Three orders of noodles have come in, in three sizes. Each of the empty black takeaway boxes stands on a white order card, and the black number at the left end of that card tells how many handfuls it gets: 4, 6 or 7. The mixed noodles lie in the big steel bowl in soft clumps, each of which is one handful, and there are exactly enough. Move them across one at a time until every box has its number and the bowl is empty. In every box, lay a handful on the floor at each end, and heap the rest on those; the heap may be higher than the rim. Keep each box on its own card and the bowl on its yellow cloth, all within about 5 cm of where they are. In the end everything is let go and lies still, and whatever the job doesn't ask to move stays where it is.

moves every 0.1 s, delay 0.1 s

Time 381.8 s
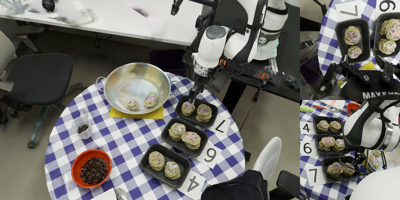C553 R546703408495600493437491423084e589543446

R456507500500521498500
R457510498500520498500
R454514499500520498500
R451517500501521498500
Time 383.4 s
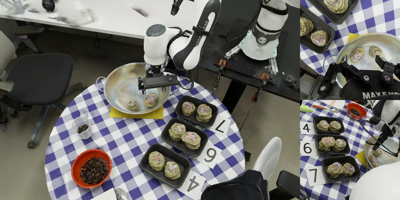C553 R500706415499600497401498485084e574556446

R470517500502511500500
R472516500502511500500
R473515501502510501500
R476515501502508501500
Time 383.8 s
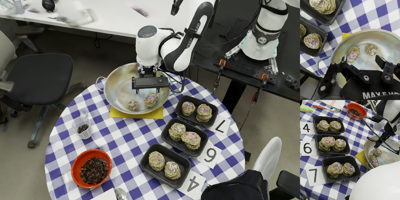C553 R492707416499600497400499495084e571561445

R479514501502507501500
R480514500502507501500
R481514500502506500500
R481513500502506500500
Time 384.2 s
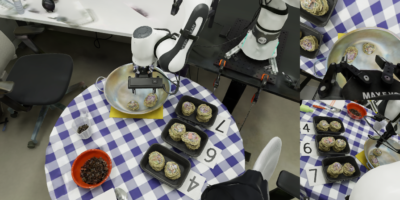C553 R489708416499600498400499500084e570563444

R483513500502505501500
R486513500501504501500
R489513500501503501500
R491512500502503501500
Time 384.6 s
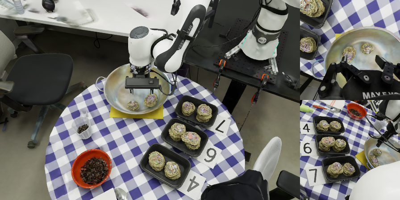C553 R487708416500600498400500503084e568564444

R491512500502502501500
R492511500
R493510500
R495508500
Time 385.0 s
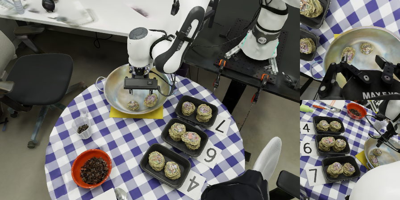C553 R486710416500600498400500505084e568566444

R497504499
R498501499
hold
R500497501
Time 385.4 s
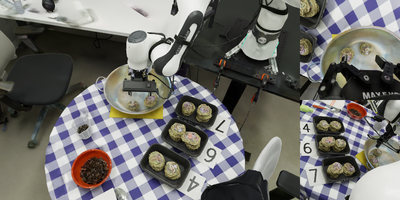C553 R485712416499600499400499505084e567568442

R501498502
R502498502
R502498502
R502498501
R502498501
R502498501
R502498501
R502498501
R502498501
R502498501
R502498501
R502499501
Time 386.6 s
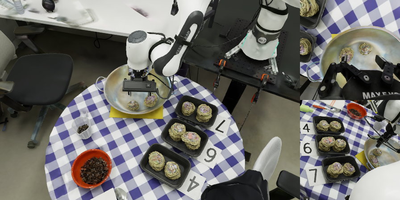C553 R484712416499600500400499505084e567568442

hold
hold
hold
hold
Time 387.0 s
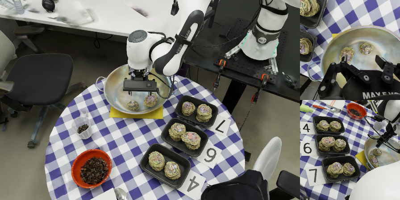C553 R485711417499600500400499505084e567567443

hold
R504501502500493500500
R509503505500485500500
R514504507499478500500
R516504508498475500500
R515504508498474501500
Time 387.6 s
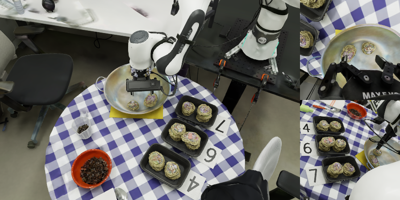C553 R488712418500600501400501492084e567566444

R515504508498473501500
R514506507498472501500
R514507505498472502500
R512510505498472502500
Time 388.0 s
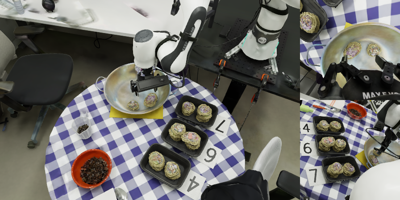C553 R493714422502600501407502463084e567565447

R510513504498473502500
R507516503498473501500
R504518502498473501500
R501522500498474502500
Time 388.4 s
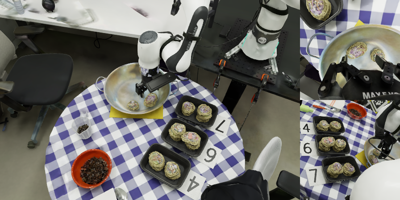C553 R497717424502600501420502440084e566565450

R498527499498476502500
R497533497498483502500
R495536496498490502500
R493536495498494502500
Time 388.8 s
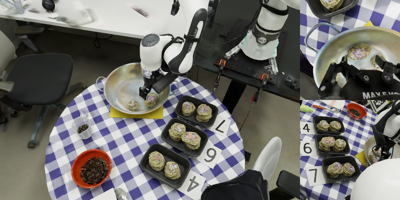C553 R499722425502600502431503428084e564567451

R490535494498496502500
R489532494498497502500
R488530495498498502500
R488527495498498502500
